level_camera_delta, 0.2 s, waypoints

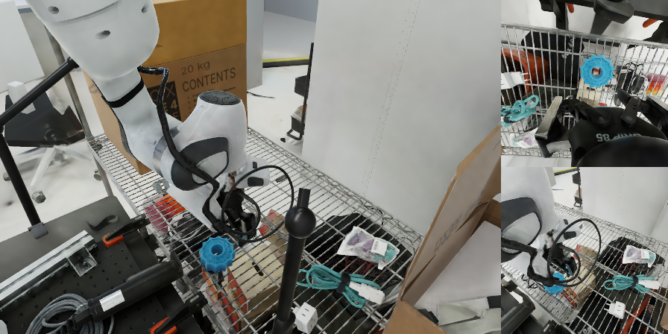R -51 567 486, -2 100 0, -72 -1 69, 88. Camera 626, 0 61 80, 100 0 0

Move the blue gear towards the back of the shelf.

R502503501500501499501
